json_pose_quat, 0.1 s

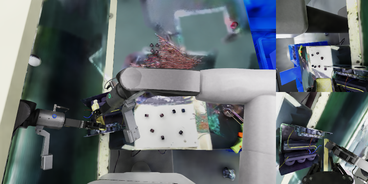R 273 160 206, -16 52 -84, -43 73 53, 22. L 228 167 184, -7 -78 -62, 7 61 -79, 46. Camera 157 8 848, 31 1 -95, 0 -100 -1
{"right": {"position": [0.273, 0.160, 0.206], "rotation": [0.012, 0.237, -0.930, -0.282], "gripper": 0.022}, "left": {"position": [0.228, 0.167, 0.184], "rotation": [0.017, -0.049, -0.898, 0.437], "gripper": 0.046}}

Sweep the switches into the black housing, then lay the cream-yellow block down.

{"right": {"position": [0.273, 0.161, 0.206], "rotation": [0.011, 0.238, -0.930, -0.281], "gripper": 0.000}, "left": {"gripper": 0.000}}
